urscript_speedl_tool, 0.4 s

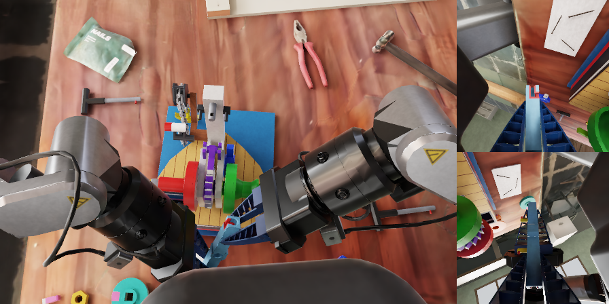R 0 532 86, -74 61 -29, 4 -39 -92, 18. L -32 617 49, 47 82 -32, -3 38 93, 18. Camera 775, 0 93 37, 100 0 0

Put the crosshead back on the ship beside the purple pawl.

speedl(in_tool([0.000, 0.000, 0.000, 0.00, 0.00, 0.00]), a=5) # right
rq_move(176) # right
speedl(in_tool([0.000, 0.000, 0.000, 0.00, 0.00, 0.00]), a=5) # left
rq_move(250) # left
